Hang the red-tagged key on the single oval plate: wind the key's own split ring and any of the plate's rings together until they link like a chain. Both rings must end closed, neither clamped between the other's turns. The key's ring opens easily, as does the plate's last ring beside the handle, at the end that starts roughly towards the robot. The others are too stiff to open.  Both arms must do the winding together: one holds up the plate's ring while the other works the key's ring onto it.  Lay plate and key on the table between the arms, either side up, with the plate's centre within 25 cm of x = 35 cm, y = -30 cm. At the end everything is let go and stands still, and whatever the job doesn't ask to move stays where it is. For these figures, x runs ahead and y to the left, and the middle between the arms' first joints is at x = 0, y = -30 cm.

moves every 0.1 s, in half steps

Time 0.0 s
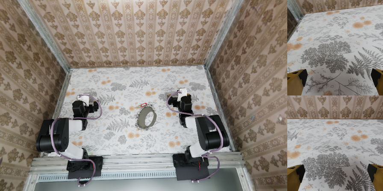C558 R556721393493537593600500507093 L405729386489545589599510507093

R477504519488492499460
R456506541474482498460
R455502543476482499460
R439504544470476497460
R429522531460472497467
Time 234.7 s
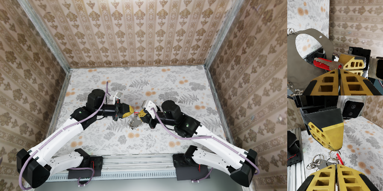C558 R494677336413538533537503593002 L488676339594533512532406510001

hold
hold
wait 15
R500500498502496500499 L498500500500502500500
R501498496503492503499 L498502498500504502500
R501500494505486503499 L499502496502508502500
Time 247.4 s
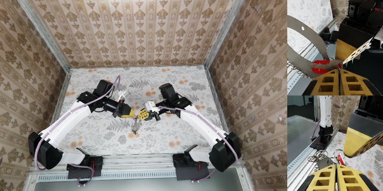C558 R493678331408527471465482592002 L489676333589539476537408487001

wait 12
L500500500500500500514
L500500500500500500512
L500500500500500500509
L498506498
L499508496
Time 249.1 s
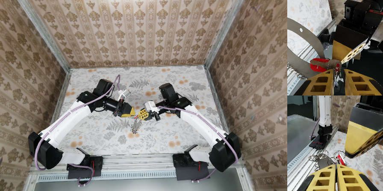C558 R493678331408528472466482592002 L489675333589538476536408486013

L499508496
L495506497
L492504498
L486502499
L482500498
L480498500
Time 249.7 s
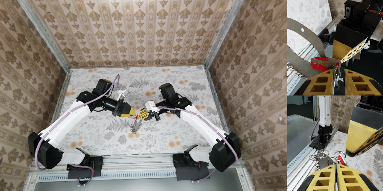C558 R493678331408528472466482592002 L489675334589538476536408486013

L478496499
L478498499
L478500499495500503500
L480502498495500503500
L485504495495500503500
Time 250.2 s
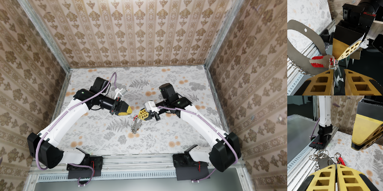C558 R493678331408528472466482592002 L485673335590538477535408485013

L489504493495502505500
L494504492495502503500
L493504494495500503500
L493506494495500503500
L493506494495500503500
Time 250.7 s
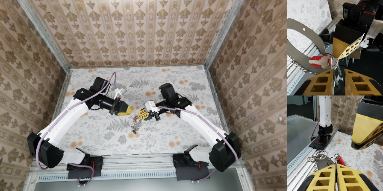C558 R493678331408527471466481592002 L485673335590538477535408485013

L493506494495500503500
L495504497
L498504498
hold
hold
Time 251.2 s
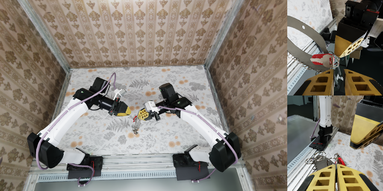C558 R493678331408527471466481592002 L484673334589539476536408486013

hold
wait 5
R500500500502498498499 L500502500502500498500
R502500500505498497499 L498502500505500497500
R502500500507498495499 L496504499509500496500
R504498501510498492499 L496504499514500493500
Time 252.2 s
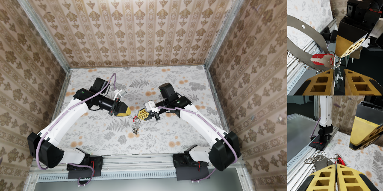C558 R493678331408528471465480591002 L484674334589539476536408487013

R506500501512496490499 L494502501521502490500
R507504504513498487499 L492494500527502488500
R509512504514498483499 L490490500532502485500
R510514502515498481499 L490490500536502486500
R512516503517498479499 L490490500538502484500
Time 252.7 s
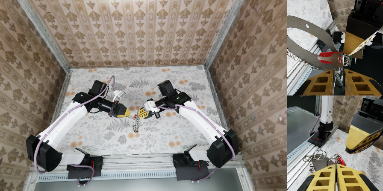C558 R493676333410534471461471587002 L483677334590537479532408478013

R514516501517498477499 L491490502539502482500
R515516499520496476499 L491492502541502483500
R515516497520496476499 L493492503543502481500
R515518495522494474499 L493492503546502480500
R514520493523494472499 L493490503548502480500
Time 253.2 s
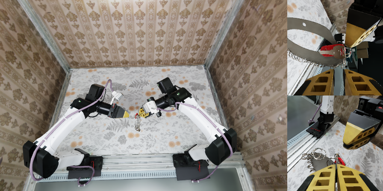C558 R495676334414545474456462581002 L482679333593533483525411462013

R514518493523492472499 L495490505550502478500
R515518495525492471499 L497488505552502479500
R517518496525492471499 L497490505552502477500
R517518496525492469499 L498488508554502477500
R520518494525492469499 L500486508557500476500
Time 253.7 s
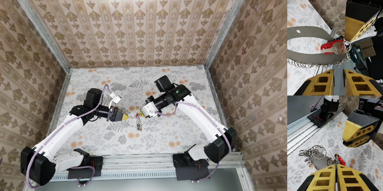C558 R495677335421558479447454572002 L481681333596527488515419443013

R519518496527492469499 L502484509557500476500
R521520497527492469499 L505482507557500476500
R521518497527492469499 L506480508559500476500
R521518499527494469499 L509482506559502476500
R521516499528494467499 L511480505559502476500
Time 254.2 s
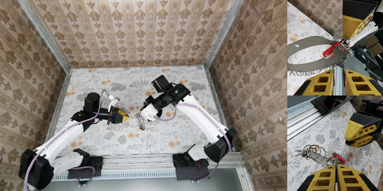C558 R497677335430570486438449560002 L482684334598518493507434425013

R522516501530494468499 L513480505559500476500
R522514501529494470499 L514478503559500474500
R524514503529494470499 L516478504557500476500
R524514503527496469499 L517478506557498476500
R524510503529496472499 L519480508552498477500
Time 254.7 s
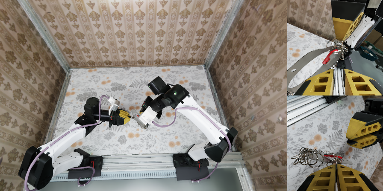C558 R497678335438578494430448549002 L484684333599510493498452412013

R524512503527496471499 L518488510550496478500
R523510505527496473499 L518488512548494480500
R523506505527496473499 L516486510546492480500
R523506507526498475499 L516484512544492479500
R523506505526498475499 L516486512541490481500
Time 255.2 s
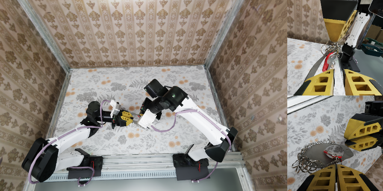C558 R498679335447585503422450537002 L487685332599502489490473404013

R525506508524498477499 L515484514539490482500
R525504508523498479499 L513484513537488482500
R523500507523500481499 L511486515533488483500
R521500505520500482499 L509490514528486484500
R521498505520500484499 L509488514526486485500
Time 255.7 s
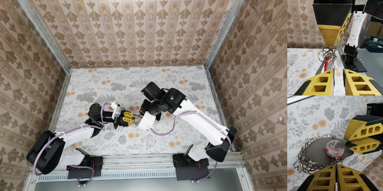C558 R499680335453588510417452530002 L490686332599497487487489401013

R523496507518500484499 L509486514523486487500
R523496505515502487499 L505486515519486488500
R521494505513502489499 L503488515512486490500
R520494504510502490499 L503490515508486492500
R520494502510502490499 L503492515506486493500
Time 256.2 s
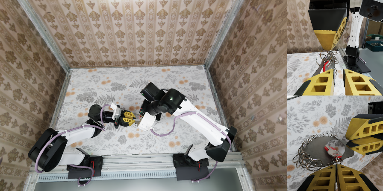C558 R499680335455589513416453528002 L490685332599494487487496401013

R518494502510502490499 L502494517505486495500
R516494502508502494499 L501494515503488495500
R514496501505502495499 L501494513503490497500
R510496502 L500498508500494498500
R506494499 L501498506
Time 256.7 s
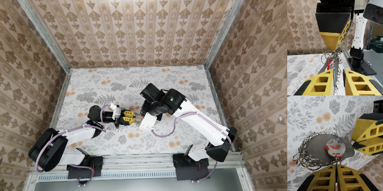C558 R501681336459590516414456527002 L491684334599492492492499400013

R502494500
R500496500
hold
hold
hold
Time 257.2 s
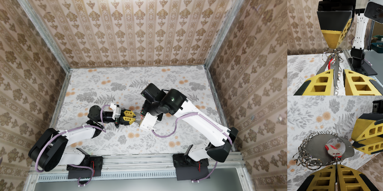C558 R502680336459590517414456526002 L491684334599492493493499400013

hold
hold
hold
hold
hold
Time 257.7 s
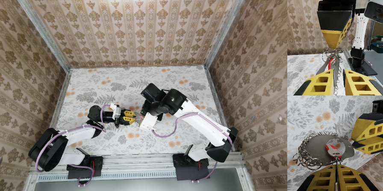C558 R502680336459590517414456526002 L491684334599492493493499400013

hold
hold
hold
hold
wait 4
R498500500497500503499 L500500500500498500516
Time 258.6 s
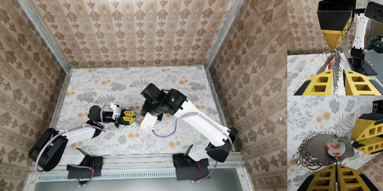C558 R502680335459590516414456526002 L491684334599492493493499400016

R498500500495502505499 L500500500500496500516
R498500500490500506499 L500500500500494502509
R498502500488502508499 L498498500500494502500
R500502502486502507499 L498496500502490500500
R498504500482500508499 L498490500504488499500
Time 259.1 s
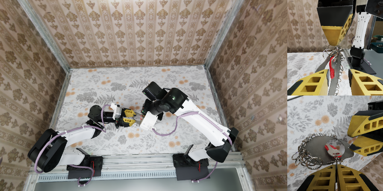C558 R502679335455589512416454529002 L491685334600494494493496400028

R498504498479500510499 L498492500504484499500
R497506497477498509499 L498494500504484501500
R497508495474496508499 L496498501504482501500
R495512495472496508499 L495504503502480502500
R497512493469496509499 L495506503502478502500
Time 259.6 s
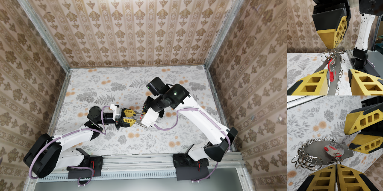C558 R502679337449586503420451535002 L491683334600494500500497400028

R498512489467496511499 L495506503501478504500
R499512487465498511499 L495506503501478504500
R499512487465498511499 L495506505501476504500
R499512487465500511499 L497510505501476504500
R499512487466502513499 L497510505501476504500
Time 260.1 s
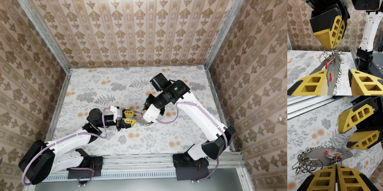C558 R501679338442581493425450542002 L492682333600496508508497400028

R501514486466506513499 L496508507503476505500
R501518486466508513499 L494506507503474505500
R504522484467512511499 L494506507503474503500
R501516488471516512499 L494506507503474503500
R500508492474522515499 L496508509503474505500
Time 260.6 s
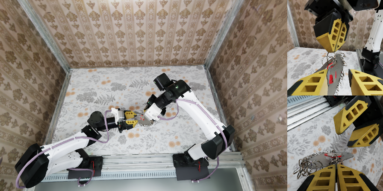C558 R502681338436576485430451552002 L493683333598498518518497402028

R499500494480524516499 L494506509503476505500
R501498494482526516499 L494502509503476503500
R498500498482526514499 L493498511504476501500
R498502500482526514499 L494496509506478501500
R498504502482526514499 L494496509506478501500
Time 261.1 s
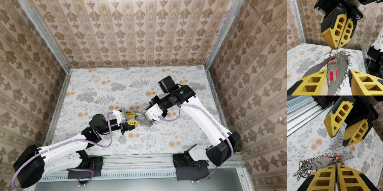C558 R503680337429570490442450564002 L494684333596502528528496404028

R498504502483526513499 L494492509506480499500
R497502503485524513499 L494490509506482499500
R497502503485522511499 L492488508508482500500
R499504504485520511499 L492484506509484498500
R499504504487516511499 L492480506509486496500
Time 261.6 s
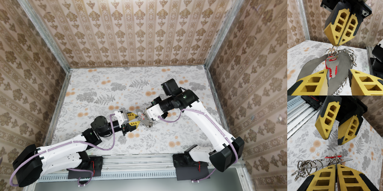C558 R504681338425566497454451574002 L494686333594505535535496407028

R499504504488514510499 L492478506509486496500
R498502502490510508499 L492478506509488496500
R496504499492508506499 L493476505509492496500
R497504497492504506499 L491474504510494494500
R497506497492504506499 L493472505510494492500
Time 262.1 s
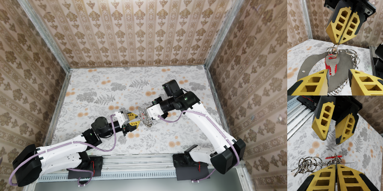C558 R504681338423564499459452577002 L494686334592506538539497408028

R496504499493502505499 L493474503510496494500
L498480502507496495500
L498484500505498495500
L500488500
L500490500
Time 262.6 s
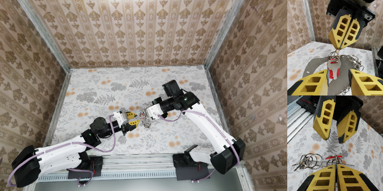C558 R503681338422562498460453579002 L493684334591504541541499409028

L500492500
L500494500
hold
hold
hold
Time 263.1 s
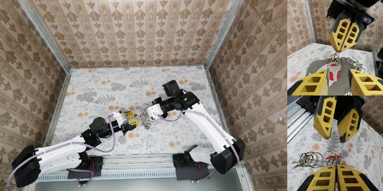C558 R503681338422562498460453579002 L493683334591502541541500409028

hold
hold
hold
hold
hold
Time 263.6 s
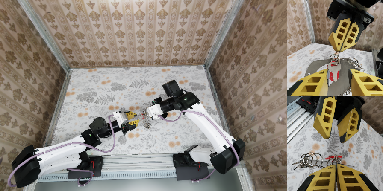C558 R503681338422562498460453579002 L493683334591502541541500409028

hold
hold
hold
hold
hold
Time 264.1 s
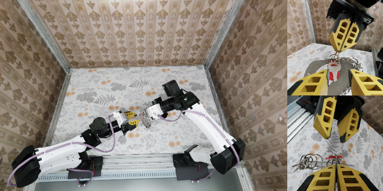C558 R503681338422562498460453579002 L493683334591502541541500409028

hold
hold
hold
hold
hold
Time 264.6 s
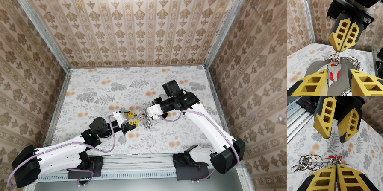C558 R503681338422562498460453579002 L493683334591502541541500409028

hold
hold
hold
hold
hold
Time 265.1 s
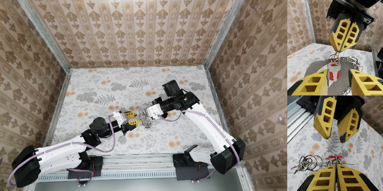C558 R503681338422562498460453579002 L493683334591502541541500409028

hold
hold
hold
hold
hold
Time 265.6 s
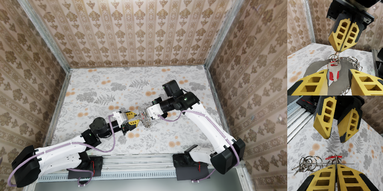C558 R503681338422562498460453579002 L493683334591502541541500409028

hold
hold
hold
hold
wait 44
L502502500502504502495
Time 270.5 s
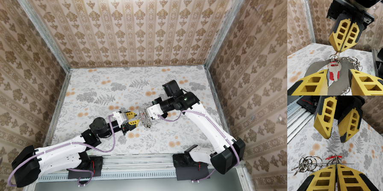C558 R503681338422562498460453579002 L493683334591502541541500409028

L502500502502508502495
L503500503503514503500
L507500504505520505500
L512498503508526508500
L513496499510532508500
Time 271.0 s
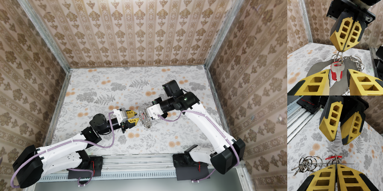C558 R503681338422562498460453579002 L493683336594503535535501406024

L513496497512538509500
L514500493512542509500
L514502491514544511500
L513502489514546511500
L513502489514546511500
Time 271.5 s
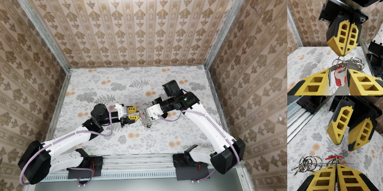C558 R503681338422562498460453579002 L495682339598506518518507402024

L511506488514546511500
L509510488512544511500
L507512489510542512500
L505514489508538510500
L504516491506534510500
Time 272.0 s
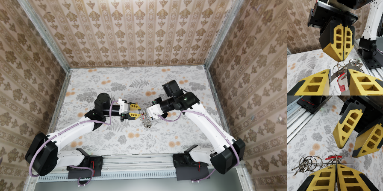C558 R503681338422562498460453579002 L497680340599510497496515401024

L501520488504530509500
L500518490502526509500
L498516491501518506500
L498518491499514506500
L495518493497510505500
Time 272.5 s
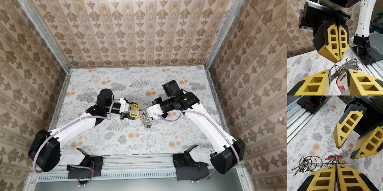C558 R503681338422562498460453579002 L498680339598514486484518403024

L497516495495508503500
L497514497495506503500
L498512498495504503500
L498506498
hold
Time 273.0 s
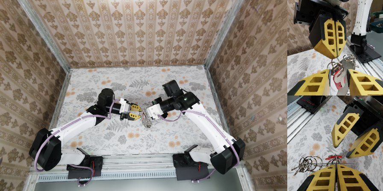C558 R503681338422562498460453579002 L497682338597515483481516403024

hold
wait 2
L503502503496496501500
L505504503489492504500
L509506504485488505500
L511508505480484506500
